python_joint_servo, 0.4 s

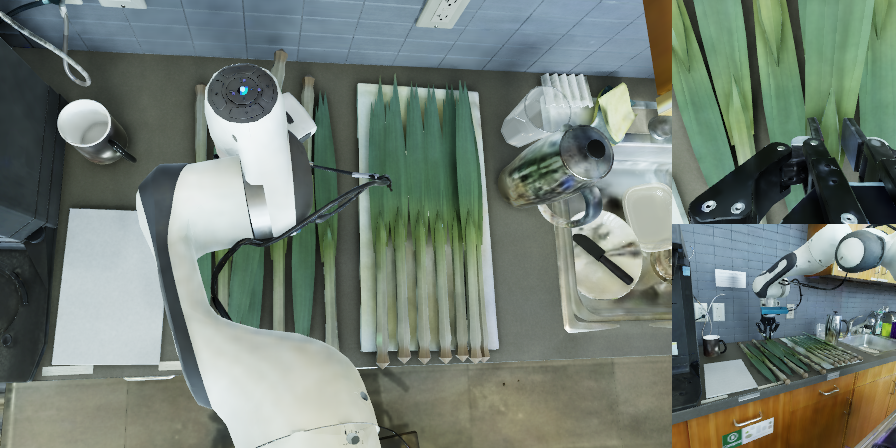R joints 31 38 -26 -84 16 117 18, 697 130 226, 0 -2 -100, 29 96 -2, 22. Camera 489 141 998, 15 -16 -97, -16 -98 14
arm.servo_j([0.535, 0.657, -0.447, -1.468, 0.281, 2.043, 0.319])
arm.gripper.move(0.022)

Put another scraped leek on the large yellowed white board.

arm.servo_j([0.585, 0.546, -0.537, -1.651, 0.324, 2.097, 0.630])
arm.gripper.move(0.000)
